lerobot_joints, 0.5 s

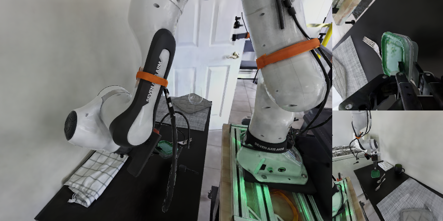R joints 0 25 27 -127 -34 106 81, 366 88 90, -35 -60 -72, 37 62 -69, 13. Camera 176 502 556, 28 -80 -54, -95 -30 -4
{"j1.pos": 0.4, "j2.pos": 25.1, "j3.pos": 26.6, "j4.pos": -127.3, "j5.pos": -33.7, "j6.pos": 106.5, "j7.pos": 81.4, "grip.pos": 16}

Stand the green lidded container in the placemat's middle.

{"j1.pos": -3.6, "j2.pos": 19.0, "j3.pos": 22.8, "j4.pos": -130.6, "j5.pos": -35.8, "j6.pos": 106.4, "j7.pos": 73.7, "grip.pos": 0}
